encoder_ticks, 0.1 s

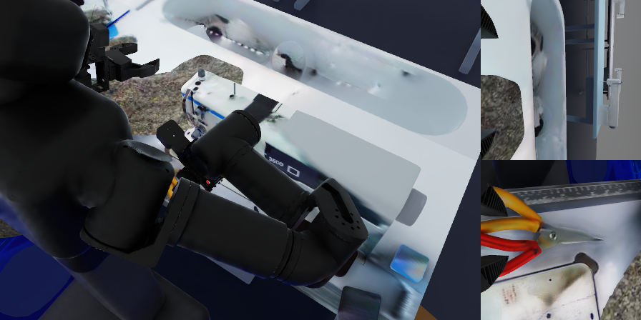R joints 135 -119 -111 -149 -59 72 -1, 224 -95 19, 8 40 -91, 98 -17 0, 45. L joints 19 9 3 -136 10 39 -5, 478 221 116, 95 -15 -27, -15 -99 3, 94. Camera -146 -502 908, 47 31 -82, 55 -83 0
3587,698,780,355,1372,2871,2038,45,2262,2152,2082,497,2158,2488,1996,94

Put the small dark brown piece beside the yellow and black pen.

3587,700,768,354,1343,2874,2018,46,2262,2152,2082,497,2158,2488,1996,94
